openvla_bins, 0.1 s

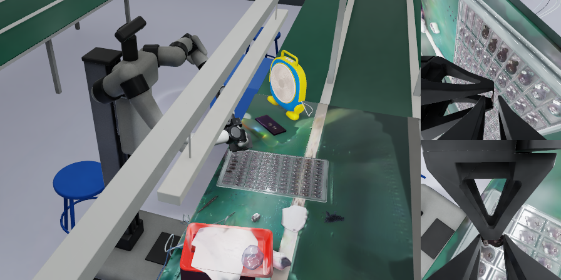R 115 32 2095, -16 27 95, 97 -14 20, 24. L 109 15 2108, 20 95 -23, -17 27 95, 13. Camera 1285, 0 -83 -56

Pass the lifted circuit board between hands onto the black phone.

128 128 128 128 128 128 55 128 129 128 129 128 128 13
